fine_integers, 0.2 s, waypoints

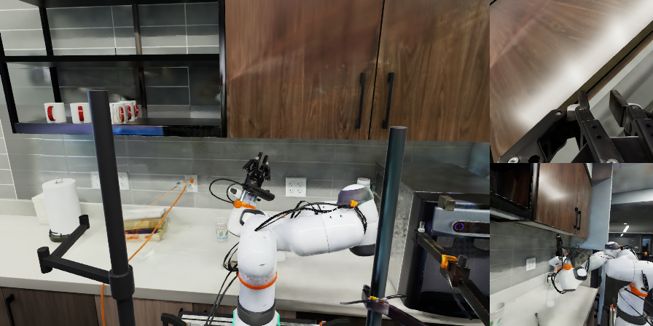R 446 5 535, 46 -31 84, 43 -75 -51, 29. Camera -768 -43 827, 96 10 -26, 10 -99 0
44648,495,53524,-4886,5955,-24629,2923

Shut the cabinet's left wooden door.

43458,595,53733,-4419,5885,-24721,8607
